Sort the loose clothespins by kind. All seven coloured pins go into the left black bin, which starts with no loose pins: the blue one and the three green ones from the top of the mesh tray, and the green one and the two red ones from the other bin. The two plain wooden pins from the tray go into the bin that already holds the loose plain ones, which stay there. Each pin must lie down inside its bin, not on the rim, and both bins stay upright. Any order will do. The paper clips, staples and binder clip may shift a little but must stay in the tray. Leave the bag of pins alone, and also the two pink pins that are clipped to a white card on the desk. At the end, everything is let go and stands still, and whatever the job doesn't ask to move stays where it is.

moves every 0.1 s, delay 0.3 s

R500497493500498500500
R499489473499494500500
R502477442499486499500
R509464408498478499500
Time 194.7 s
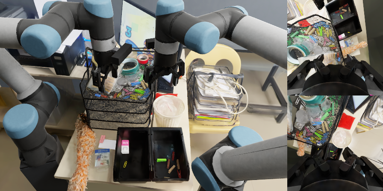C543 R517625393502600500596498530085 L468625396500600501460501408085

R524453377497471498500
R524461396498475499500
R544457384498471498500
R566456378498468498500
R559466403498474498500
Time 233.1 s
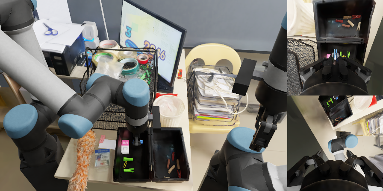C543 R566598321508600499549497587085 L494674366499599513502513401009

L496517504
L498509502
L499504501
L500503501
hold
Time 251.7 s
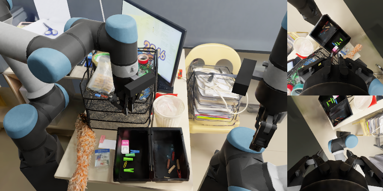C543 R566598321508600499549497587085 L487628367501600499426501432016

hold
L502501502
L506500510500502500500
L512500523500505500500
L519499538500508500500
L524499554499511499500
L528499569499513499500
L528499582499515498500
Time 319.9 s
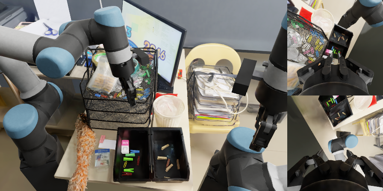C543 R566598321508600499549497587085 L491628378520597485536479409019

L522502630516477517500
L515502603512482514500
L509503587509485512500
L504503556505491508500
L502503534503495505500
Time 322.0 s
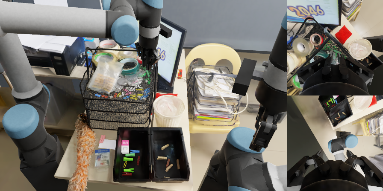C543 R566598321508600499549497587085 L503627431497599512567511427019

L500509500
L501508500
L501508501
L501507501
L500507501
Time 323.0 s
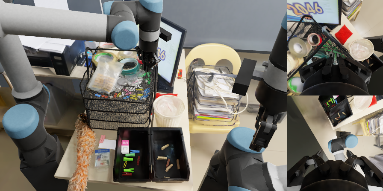C543 R566598321508600499549497587085 L503631431497599512567511427010

L500505500
L500505500
L500504500
L500504500
L500504500
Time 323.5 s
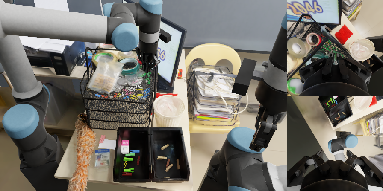C543 R566598321508600499549497587085 L503632431497599512567511427010

L500503500
L500503500
L501504500
L501503500
L501503500
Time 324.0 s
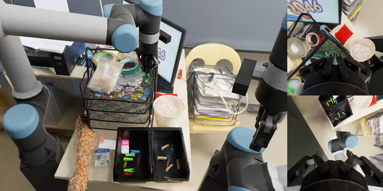C543 R566598321508600499549497587085 L503633431497599512567511427010

L500502501
hold
hold
hold
hold
hold
hold
L500501500
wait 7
L500502500
L500502500
L500502500
L500502499
L500502499
L500502499
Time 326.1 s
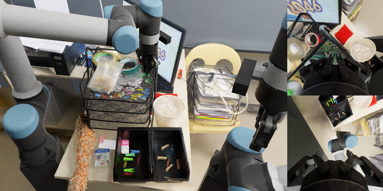C543 R566598321508600499549497587085 L503634431497599512567511426010

L499502499
L499502499
L499502499
L499502499
L499502499
L499502499
L499502499
L499502499
L499502499
L499502499
L499502499
L499501498500506501500
L498501496500512501500
L497501494500518501500
L497501493499521501500
L496501492499523501500
L496501491499524501500
L496501491499524500500
L496501490500525500500
L496501490500525500500
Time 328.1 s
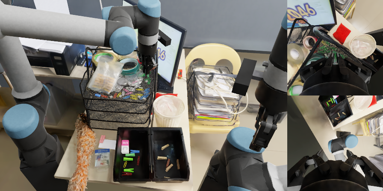C543 R566598321508600499549497587085 L502634430499599513553511416010

L496501490500525500500
L496501490500525501500
L496501490499524501500
L496501490499524501500
L496501490499524501500
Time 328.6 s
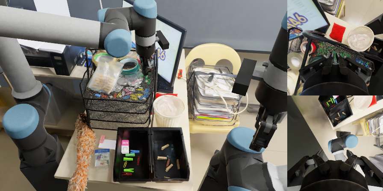C543 R566598321508600499549497587085 L502634428503599513528511405010

L497501492499519500500
L497501494500513500500
L498501495500508500500
L498501496500504500500
L499496498
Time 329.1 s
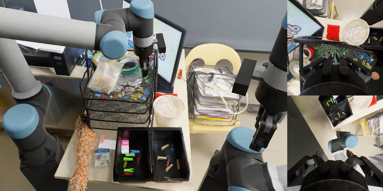C543 R566598321508600499549497587085 L501634426505599512507511401010

L499491499
L499485499499501501508
L499480498499500500508
L500476498500500500508
L500477498500500500508
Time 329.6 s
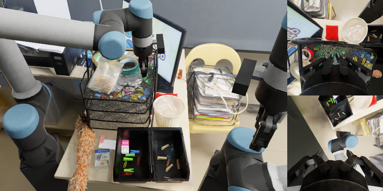C543 R566598321508600499549497587085 L501634426505599511502511401010

L500481498
L500486499
L500490499
L500493499
L500494499
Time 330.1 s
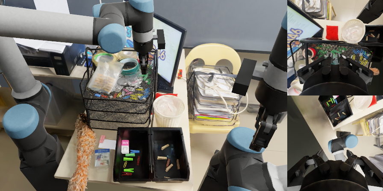C543 R566598321508600499549497587085 L500629426504599511502511401018

L500495499
L500495499
L500497499
L500498500
hold
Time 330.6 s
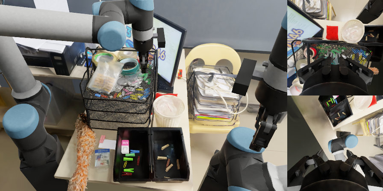C543 R566598321508600499549497587085 L500628426504599511502511401018

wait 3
L500501500500499500500
L500501499499495499500
L500502499498490499500
L500502498497484499500
L500503497496477499500
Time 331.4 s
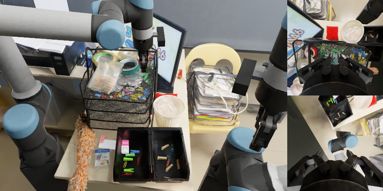C543 R566598321508600499549497587085 L500627425505599511502511401018

L500503496494471499500
L500503495494466499500
L500503495493461499500
L500504495493458499500
L500504495492456500500
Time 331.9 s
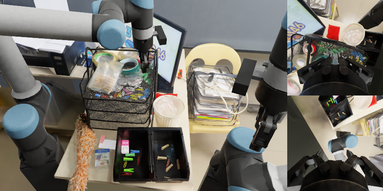C543 R566598321508600499549497587085 L500627425504599509520508402018

L500504494492455500500
L499503494492455501500
L499503494493457501500
L500503495493459502500
L500503495494463502500
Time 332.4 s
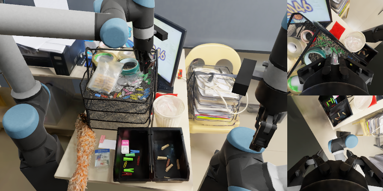C543 R566598321508600499549497587085 L500627423503600503560501420018

L500503496495467502500
L500502497496473502500
L500502498497480501500
L500502498498487501500
L500502499498493501500
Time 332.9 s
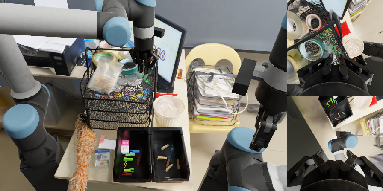C543 R566598321508600499549497587085 L500628422502600498587497451018

L500502499499497501500
hold
hold
hold
hold
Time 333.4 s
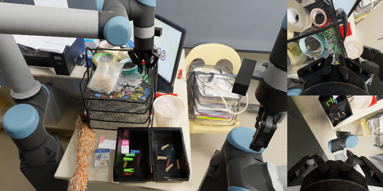C543 R566598321508600499549497587085 L500628421501600496593497463018

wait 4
L501504500500499500500
L501509500
L501513500
L501516500500498500500
L501517500
L500516500
L500514500500498500500
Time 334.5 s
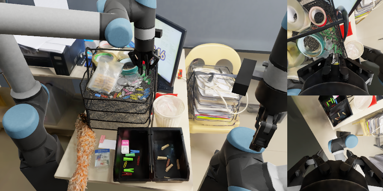C543 R566598321508600499549497587085 L500630421501600496593498464018

L500510500
L500507500
L500504500
L500503500
L500502500
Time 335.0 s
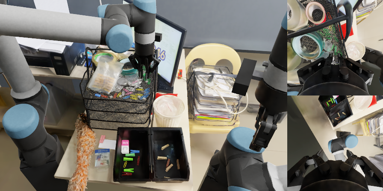C543 R566598321508600499549497587085 L500634421501600496594498465018

hold
hold
hold
L500499500500500500482
L500499500500500500482
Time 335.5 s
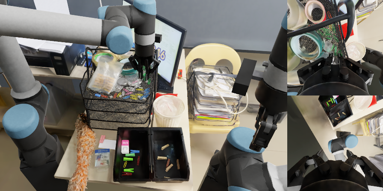C543 R566598321508600499549497587085 L500635421501600496594498466018

L500499500500500500482
hold
L500500500500500500494
L500500500500500500493
L500500500500500500493
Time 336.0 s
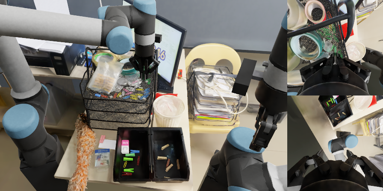C543 R566598321508600499549497587085 L500635421501600496594498466007

L500500500
hold
L500500500
hold
L500494500
L500487500
L500482500
L500478500
L500479500
L500484500
L499489500
L499493500
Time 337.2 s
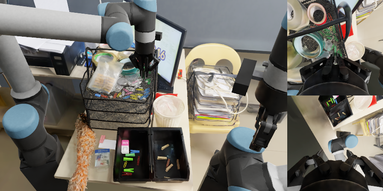C543 R566598321508600499549497587085 L500632421500600495594498466007

L499495500
L500497500
L500497500
L500498500
hold
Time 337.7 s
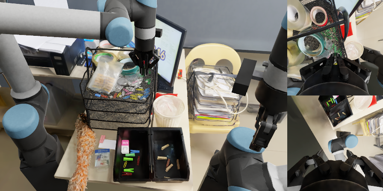C543 R566598321508600499549497587085 L500629421500600495594498466007

hold
hold
hold
hold
L499499488500504500493
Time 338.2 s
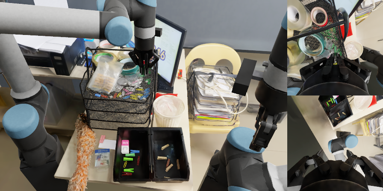C543 R566598321508600499549497587085 L500628421501600496594498466007

L492497459501514500493
L481496422501527500493
L466497390502540500493
L452500375503549500493
L458502400502540500493
L454505412502538500493
L461506435502530500493
L471505456502521500493
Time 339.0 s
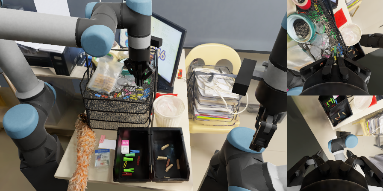C543 R566598321508600499549497587085 L494627397500600497580498440007

L481505473501514500493
L489504486501508500493
L494503494501504501493
L497502498
L498502499
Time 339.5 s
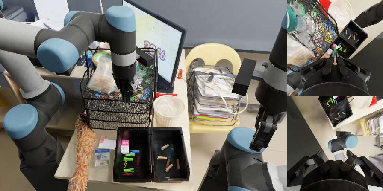C543 R566598321508600499549497587085 L484628378500600498560498420007

L499502500
hold
hold
hold
hold
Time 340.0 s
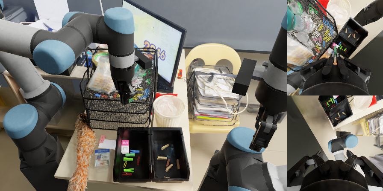C543 R566598321508600499549497587085 L483628377499600499558499418007

L503505498500501500493
L509519490500505500493
L517541480500511499493
L524565468500517499493
L526588457500523499493
L523606449500528499493
L514617446500532499493
L507592458500525499493
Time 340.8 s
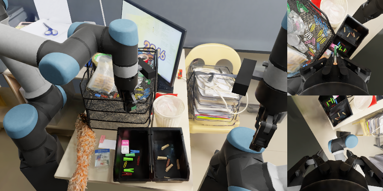C543 R566598321508600499549497587085 L486637373499600499551500414007

L498592460500526499493
L490588465500525500493
L485586467500525500493
L482577472500523500493
L483559480500519499493
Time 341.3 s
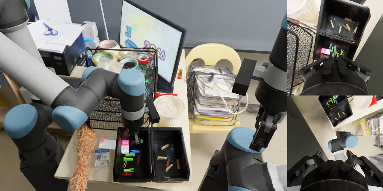C543 R566598321508600499549497587085 L491667359500600500525500403007

L488539487500513499493
L493522493500508499493
L496511496500504500493
L499505498
L500502498
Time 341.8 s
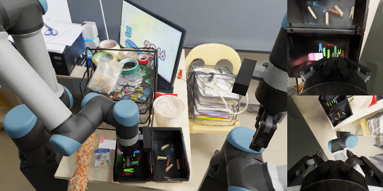C543 R566598321508600499549497587085 L486688352500600500503500400007

hold
hold
hold
hold
hold
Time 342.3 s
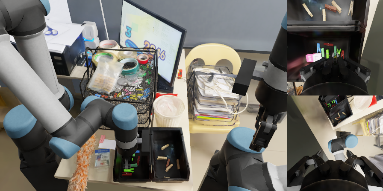C543 R566598321508600499549497587085 L485690351499600500501500400007

L500497500500500499514
L500496500500500499509
L500496500500500499509
L500497500500500500509
L500498501
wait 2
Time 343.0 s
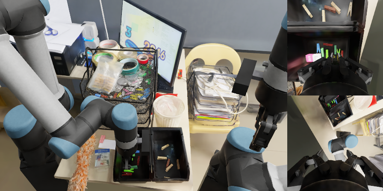C543 R566598321508600499549497587085 L486690351500600500501500400016

hold
hold
hold
hold
hold
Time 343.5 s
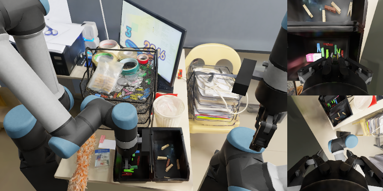C543 R566598321508600499549497587085 L485689351500600500501500400016

L501496499
L504483498
L506464497
L507441497
L506420498
L501404501
L494395505
L488395509
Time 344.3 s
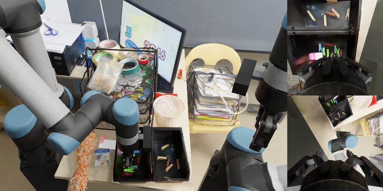C543 R566598321508600499549497587085 L487682351500600500501500400016

L484406511
L484426511
L487451508
L492471505
L495485503
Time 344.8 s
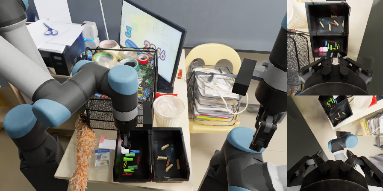C543 R566598321508600499549497587085 L486652352500600500501500400016

L498493501
L499497501
hold
hold
hold
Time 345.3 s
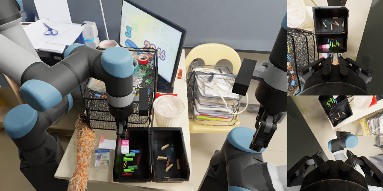C543 R566598321508600499549497587085 L483643354500600500501500400016

hold
L500496499500500500540
L500491499500500500540
L500491500500500500540
L500493500500500500540
L500495500500500500540
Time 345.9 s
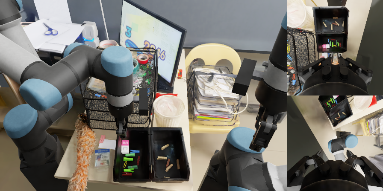C543 R566598321508600499549497587085 L483642354500600500501500400016

L500498500500500500539
L500499500500500500529
L500500500500500500528
L500500500500500500516
hold
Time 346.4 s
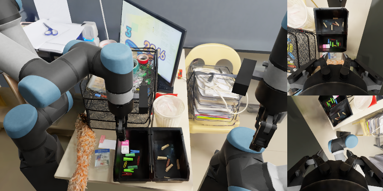C543 R566598321508600499549497587085 L483640354500600500501500400063

hold
hold
hold
hold
hold
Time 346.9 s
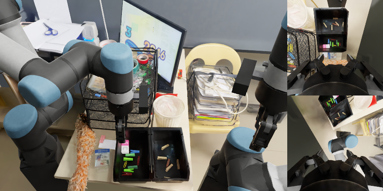C543 R566598321508600499549497587085 L483640354500600500501500400085

hold
hold
hold
hold
hold
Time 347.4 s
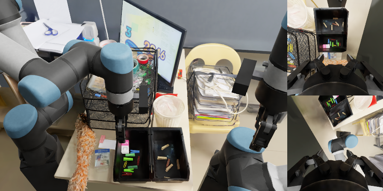C543 R566598321508600499549497587085 L483640354500600500501500400085

hold
hold
hold
hold
hold
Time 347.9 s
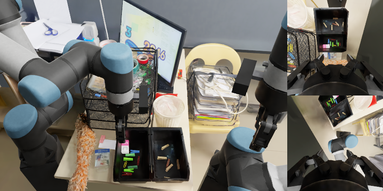C543 R566598321508600499549497587085 L483640354500600500501500400085

done
